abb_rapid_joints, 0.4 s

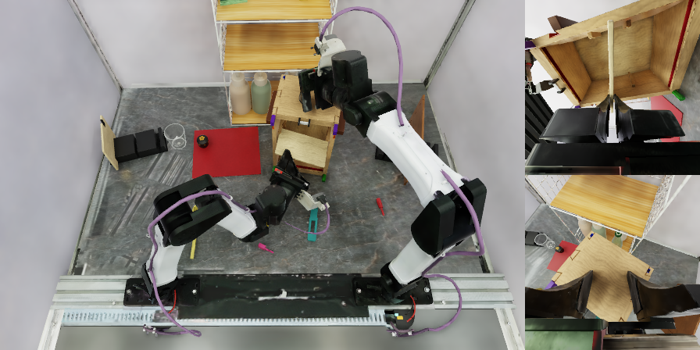R joints 24 94 92 -25 3 0, 440 -102 289, 82 35 -45, 39 -92 1, 69. L joints -61 115 44 69 -34 103, 336 -39 146, 90 -45 -2, 8 21 -97, 6. Camera -189 12 955, 50 2 -87, 0 -100 -3
T_ROB_R: MoveAbsJ [24.1,94.3,91.9,-25.5,2.8,-0.2], vmax, fine, tool0;
T_ROB_R: g_MoveTo 69.4;
T_ROB_L: MoveAbsJ [-60.6,115.1,43.6,69.5,-33.6,102.8], vmax, fine, tool0;
T_ROB_L: g_MoveTo 6.0;

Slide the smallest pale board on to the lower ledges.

T_ROB_R: MoveAbsJ [24.0,95.0,92.1,-27.7,2.2,-0.3], vmax, fine, tool0;
T_ROB_R: g_MoveTo 70.5;
T_ROB_L: MoveAbsJ [-56.4,119.0,48.4,67.3,-28.6,103.5], vmax, fine, tool0;
T_ROB_L: g_MoveTo 0.0;
